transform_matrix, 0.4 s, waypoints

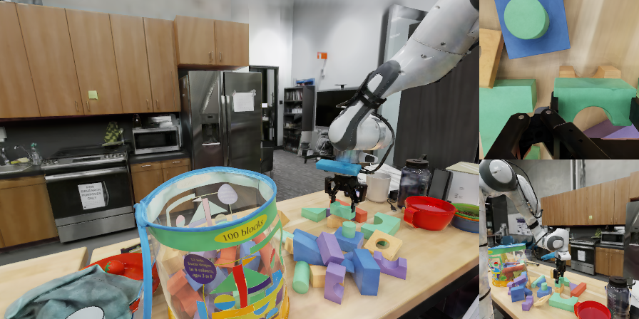R 447 -93 83, -3 10 -99, 100 8 -2, 69. Camera 20 620 461, 81 -54 -24, -56 -83 -4
matrix: -0.076 0.997 -0.032 0.447 0.992 0.079 0.102 -0.093 0.105 -0.024 -0.994 0.083; gripper: 0.069

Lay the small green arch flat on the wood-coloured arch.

matrix: -0.095 0.995 -0.016 0.452 0.990 0.096 0.106 -0.094 0.107 -0.006 -0.994 0.068; gripper: 0.029
